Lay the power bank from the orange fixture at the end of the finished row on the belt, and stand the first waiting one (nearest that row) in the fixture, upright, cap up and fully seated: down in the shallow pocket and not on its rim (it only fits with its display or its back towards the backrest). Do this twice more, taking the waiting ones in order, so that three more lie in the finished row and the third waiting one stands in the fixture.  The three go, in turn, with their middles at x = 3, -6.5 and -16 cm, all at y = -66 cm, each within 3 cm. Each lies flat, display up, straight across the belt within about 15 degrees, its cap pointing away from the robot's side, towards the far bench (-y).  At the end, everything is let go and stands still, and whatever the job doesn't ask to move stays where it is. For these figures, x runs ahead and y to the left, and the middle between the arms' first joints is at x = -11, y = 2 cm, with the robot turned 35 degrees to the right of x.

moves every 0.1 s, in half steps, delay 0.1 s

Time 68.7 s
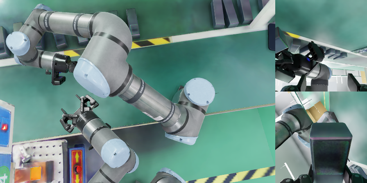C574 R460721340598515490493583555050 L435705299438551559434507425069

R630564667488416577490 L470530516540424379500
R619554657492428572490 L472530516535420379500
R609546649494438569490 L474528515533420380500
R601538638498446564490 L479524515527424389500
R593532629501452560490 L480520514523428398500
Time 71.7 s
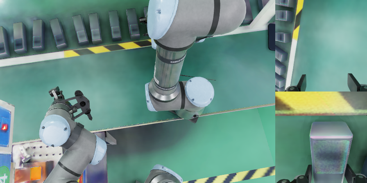C574 R517756422494591542401500484058 L428712303477584548537554424069

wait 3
R500492500
R502484499
R501464497
R501448495
R526438496505502501500
R551432495508504502500
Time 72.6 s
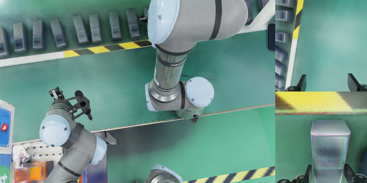C574 R518753421494591542401500484058 L428712303477584548537554424069

R605446505508506502500
R652462512507510500500
R689476520502512499500
R711486526499512498500
R722494529497512499500
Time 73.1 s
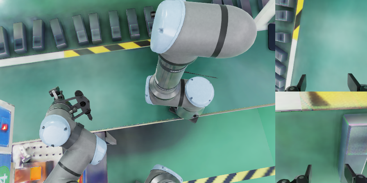C574 R534745423495589545401500488058 L428712303477584548537554424069

R727500530497512499500
R732500530497512499500
R733498529498512501500
R733502529498510501500
R733506529498510501500
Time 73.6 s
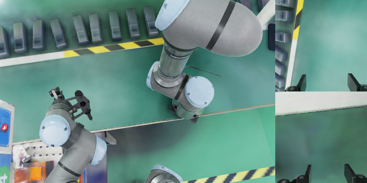C574 R568745428498590544400500495058 L428712303477584549537554424069

R715512526498508501500
R698518524497508499500
R657518518
R622518514
R579512507
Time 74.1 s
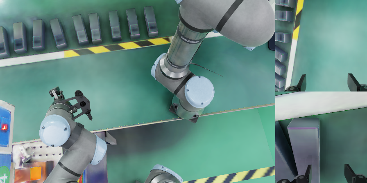C574 R599747432500590543400500499058 L428712303477584549537554424069

R547508505
R524504502
R512502500
R504502500
hold
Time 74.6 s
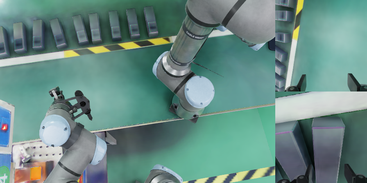C574 R607748432500591542400500500058 L428712303477584549537554424069

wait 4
R498504504
R494510506
R494516506
R495520503
R497518502
R497516499
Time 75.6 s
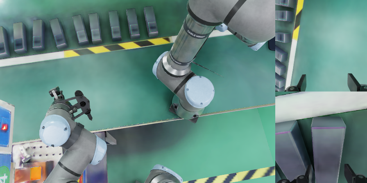C574 R607750433500591543400500500058 L428712303477584549537554424069

R497512499
R497510499
R497510499
R499510498
R499510498
